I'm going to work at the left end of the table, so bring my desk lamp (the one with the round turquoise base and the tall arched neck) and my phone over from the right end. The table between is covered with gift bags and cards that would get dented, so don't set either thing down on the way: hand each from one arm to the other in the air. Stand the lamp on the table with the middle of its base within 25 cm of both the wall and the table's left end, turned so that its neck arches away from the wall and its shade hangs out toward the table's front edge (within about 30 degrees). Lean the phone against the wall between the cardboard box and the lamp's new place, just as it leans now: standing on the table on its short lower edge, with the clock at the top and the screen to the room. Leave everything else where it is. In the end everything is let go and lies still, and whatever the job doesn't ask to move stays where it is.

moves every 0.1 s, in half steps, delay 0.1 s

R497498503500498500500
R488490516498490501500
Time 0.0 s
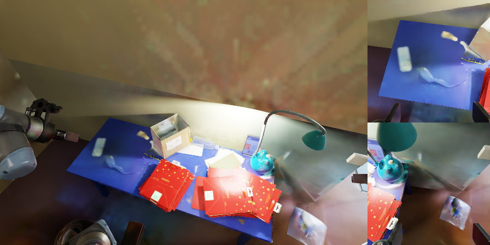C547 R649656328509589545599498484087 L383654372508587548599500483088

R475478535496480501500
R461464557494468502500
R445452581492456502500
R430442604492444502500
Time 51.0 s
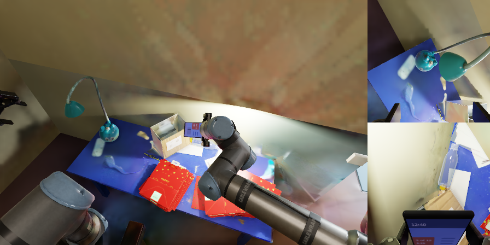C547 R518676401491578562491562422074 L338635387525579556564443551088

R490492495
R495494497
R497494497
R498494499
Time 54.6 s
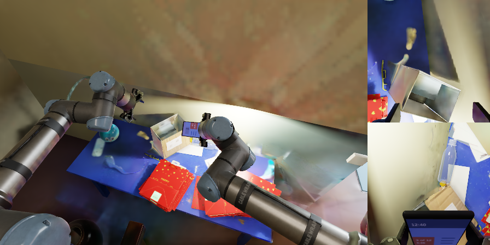C547 R516675400490577563488561422074 L449666422519586548535449578088

L738532430508480479500
L727528421508482477500
L709526416508484477500
L688522416508486477500
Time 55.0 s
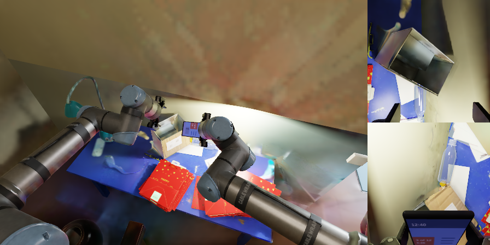C547 R516675400490577563488561422074 L474669415522583552526444579088

L662520419506488479500
L635516427505490482500
L607514437504492484500
L576510453503494489500
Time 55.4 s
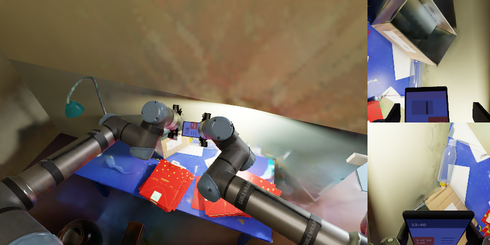C547 R516675400490577563488561422074 L496672405526579556515439578088

L547508469502496491500
L528506481
L514504492
L507504496
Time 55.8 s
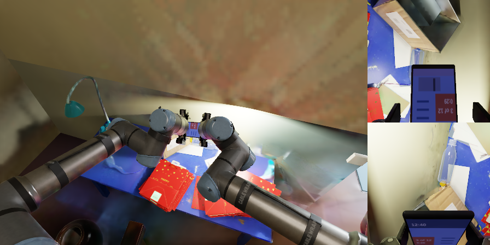C547 R516675400490577563488561422074 L501672402528577557512438578088

L504504499
L502504499
hold
hold
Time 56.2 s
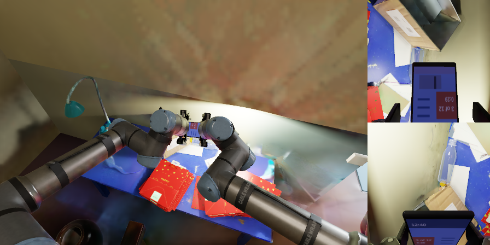C547 R516675400490577563488561422074 L502672401528577557512438578088

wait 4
L504508507
L510516512
L511518516501502502500
L513520517
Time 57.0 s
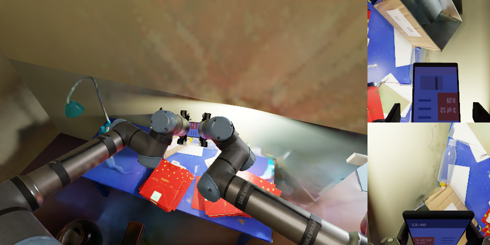C547 R516675400490577563488561422074 L502674402528577557512438578088

L514520519
L514520519
L512518519
L511518518
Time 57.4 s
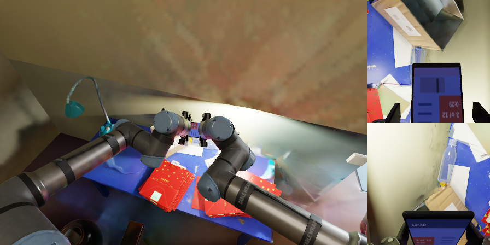C547 R516675400490577563488561422074 L504677404528578557513439578088

L511514516
L508514514
L508512514
L508510512
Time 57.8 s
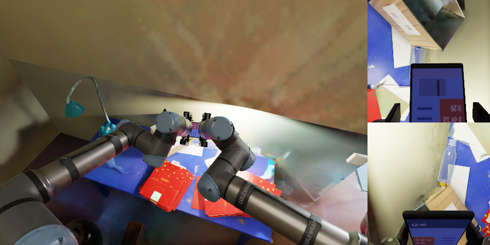C547 R516675400490577563488561422074 L505679405528578557513439578088

L506510513
L505508511
L505508511
L503506510
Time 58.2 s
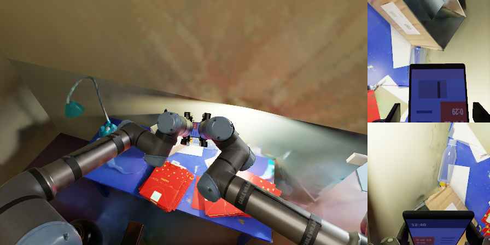C547 R516675400490577563488561422074 L506681407528578557513438578088

L503506510
L503504510
L502504508
L502502508
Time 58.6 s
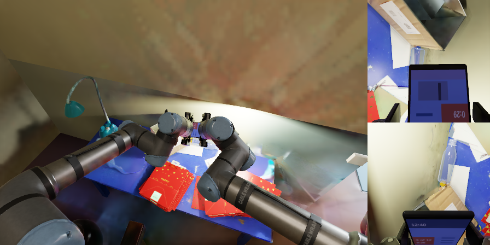C547 R516675400490577563488561422074 L506682407528578557513438578088

L502502508
L502502508
L502502508
L502502508
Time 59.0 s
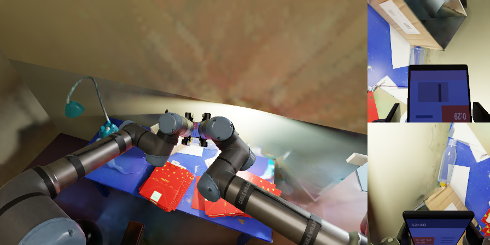C547 R516675400490577563488561422074 L507683408528578557513438578088

L502502508
L502502508
L502504508
L502502508
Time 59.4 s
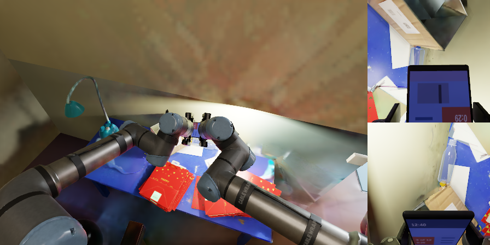C547 R516675400490577563488561422074 L507684409528578557513438578088

L502502506
L500500506
L499498504
L499496504
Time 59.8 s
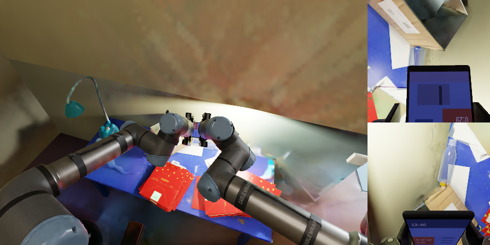C547 R516675400490577563488561422074 L507684409528577557513438578088

L499496502500500500460
L501496502500500500460
L501498502500500500460
hold
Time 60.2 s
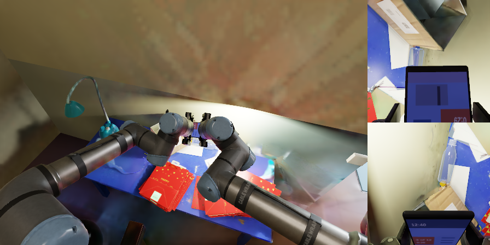C547 R516675400490577563488561422074 L507684409528577557513438578081

L500500500498500501460
L500500500500500500460
L500500500500500500460
hold
